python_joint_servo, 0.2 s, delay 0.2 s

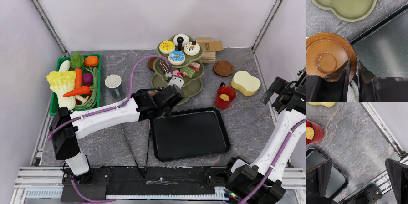R joints -37 60 70 -58 0 0, 206 -455 253, 54 -38 -75, -58 -81 -1, 92. L joints -63 99 84 -40 -30 -25, 253 -37 184, 67 -22 -71, -42 -90 -11, 12. Camera -167 -26 940, 50 5 -86, 2 -100 -5
right.servo_j([-0.650, 1.050, 1.221, -1.020, -0.006, -0.009])
right.gripper.move(0.092)
left.servo_j([-1.096, 1.725, 1.468, -0.706, -0.516, -0.444])
left.gripper.move(0.012)

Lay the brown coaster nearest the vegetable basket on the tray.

right.gripper.move(0.093)
left.servo_j([-1.248, 1.782, 1.478, -0.746, -0.640, -0.627])
left.gripper.move(0.000)
